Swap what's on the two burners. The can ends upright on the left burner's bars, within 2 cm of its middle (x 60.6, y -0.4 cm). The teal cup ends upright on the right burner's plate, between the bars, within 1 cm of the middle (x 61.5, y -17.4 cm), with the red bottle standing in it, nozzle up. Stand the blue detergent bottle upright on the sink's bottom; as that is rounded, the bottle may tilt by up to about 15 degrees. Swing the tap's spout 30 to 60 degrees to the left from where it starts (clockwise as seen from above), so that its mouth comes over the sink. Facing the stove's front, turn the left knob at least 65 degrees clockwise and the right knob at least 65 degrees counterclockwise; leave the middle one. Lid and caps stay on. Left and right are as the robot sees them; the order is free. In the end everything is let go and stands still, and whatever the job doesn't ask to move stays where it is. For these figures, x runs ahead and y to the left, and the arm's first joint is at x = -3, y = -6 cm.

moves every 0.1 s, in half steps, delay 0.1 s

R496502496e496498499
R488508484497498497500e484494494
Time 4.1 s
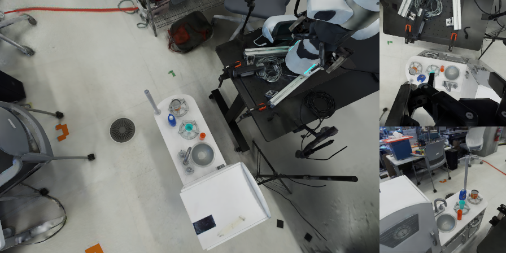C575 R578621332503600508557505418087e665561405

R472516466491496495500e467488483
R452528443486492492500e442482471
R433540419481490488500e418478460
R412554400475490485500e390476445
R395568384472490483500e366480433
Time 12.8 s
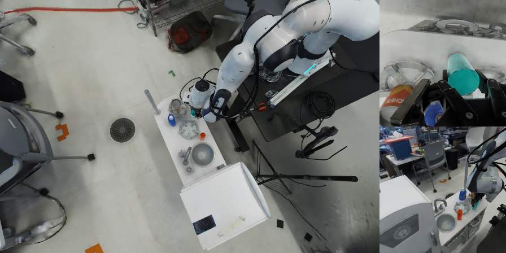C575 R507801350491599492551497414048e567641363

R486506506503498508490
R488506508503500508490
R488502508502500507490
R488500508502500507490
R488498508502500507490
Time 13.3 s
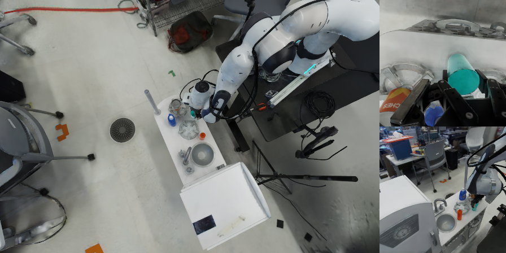C575 R507803350491599492551497414048e567644363

R491500510503498506490
R492500509503498506490
R492500509503498506490
R493500510503498506490
R493500510503498506490
R493500510503500506490
R495500509
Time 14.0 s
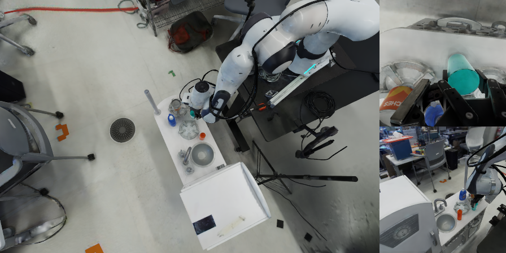C575 R506803350490599492551498414048e567644363

R497500506
hold
hold
hold
hold
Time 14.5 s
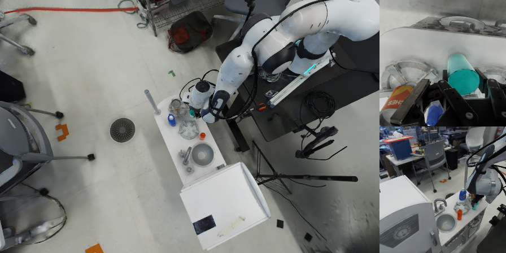C575 R505803351488599493551500414048e567645363

hold
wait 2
R501498499500500500520
R501498499500500500520
R501498499500500500520
R501498499500500500513
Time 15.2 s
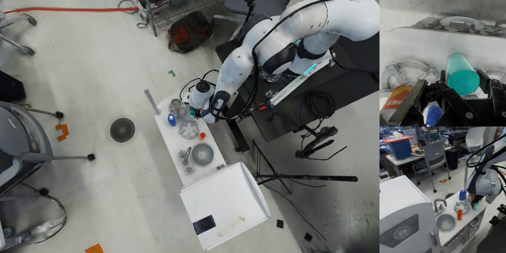C575 R506804351488599493551500414059e568645362

R499496499500500500505
R497494500
R496494502
R496494502
R497494500
R499496499
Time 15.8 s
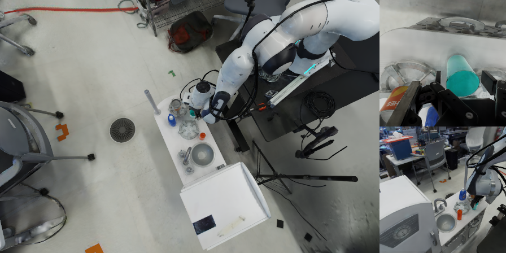C575 R506804351488599493551500414068e568645362

R500496500
R500496500
R510466504
R519436506
R509416517499504499500
R501406523500506497500
R470406538498510496513
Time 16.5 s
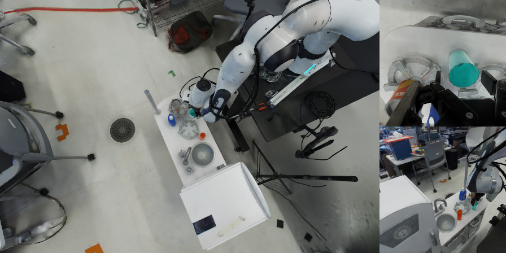C575 R504797352486599494550502413068e567639362

R446410556498514496513
R437428559498516493517
R436446555498516493508
R442464542498514493506
R445488531497514494500
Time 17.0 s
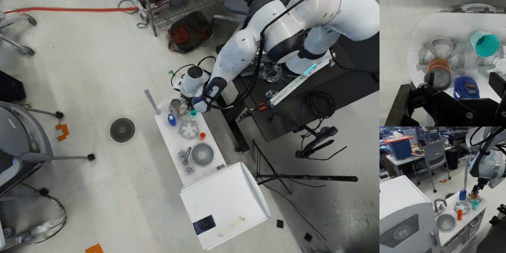C575 R492782362485599495543502410087e567629364

R451506520500512494500
R457518515500510494500
R469536507500506494500
R479548502
R487552499
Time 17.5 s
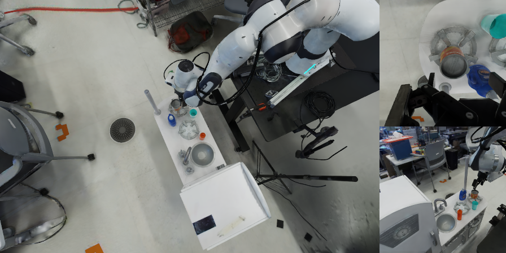C575 R483780366485599494536500407087e566631365

R490550499
R492544500
R490538502
R493534502
R493532502
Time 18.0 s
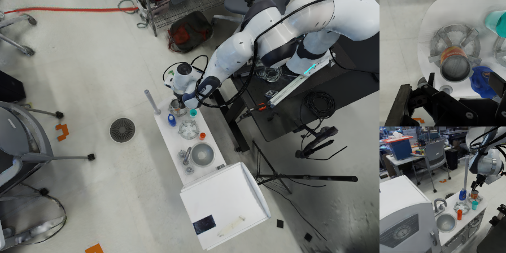C575 R481785366485599495535500406087e566637365

R496528502
R499526501
R500524503
R502522504
R502520504
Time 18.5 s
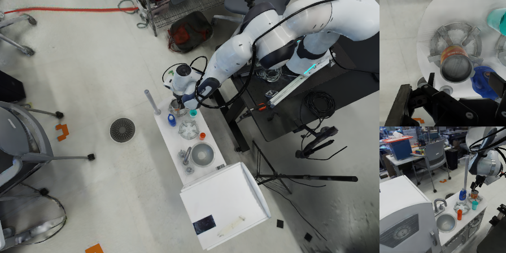C575 R480787365485599495535500406087e566639365

R503518506
R504518504
R502516504
R500512503
R499506501
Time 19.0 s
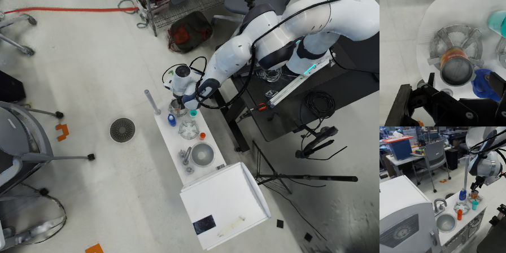C575 R481789366487599495536500407087e566641366

hold
hold
hold
hold
hold
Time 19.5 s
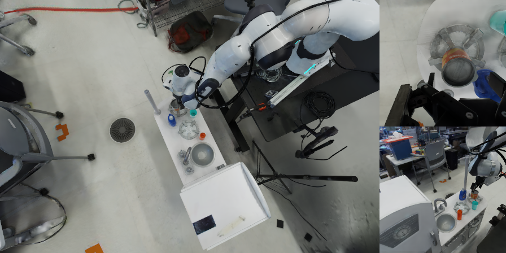C575 R480789366487599495536500407087e566642366

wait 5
R499528499
R494558500
R490558502
R485576502
R480586501
R477574498
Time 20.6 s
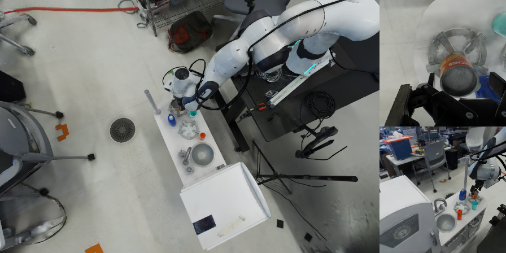C575 R481797366489599495536499407087e566649367

R479558499
R480536501
R482520499
R483510501
R486508503
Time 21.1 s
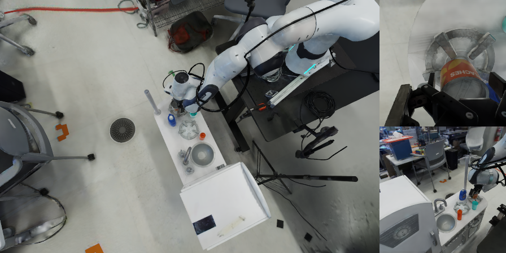C575 R480805365488599494535499406087e567658369

R490508505503500503460
R492508506503500503460
R493508507503500503460e500512508
R493508507503498503460
R493506505501500501460
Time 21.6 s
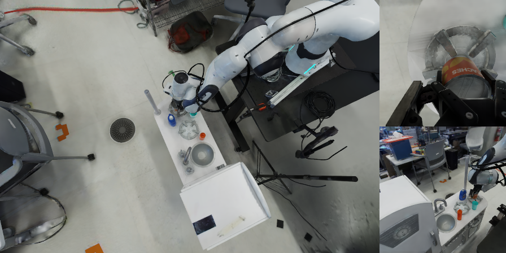C575 R479805365488599495535499406064e567659369

R494506503500500503460
R499506501499500501460
R500506500499500501460
R500506500
R500506500
R500506500
R500506500
R508480497
R518454495
R533446470
